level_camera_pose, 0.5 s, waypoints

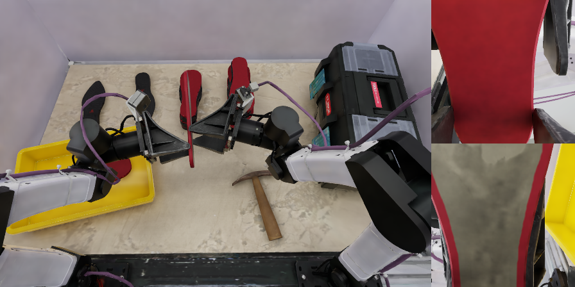R -43 477 292, -97 -7 25, -2 98 21, 90. L -68 477 257, 97 -4 26, 2 -97 -23, 49. Camera 694, 0 87 49, 100 0 0
R489619323403493525498598521090 L483619314597496526502403477049

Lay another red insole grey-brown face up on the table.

R488618324404492526498598522090 L483619314597496526502403477009
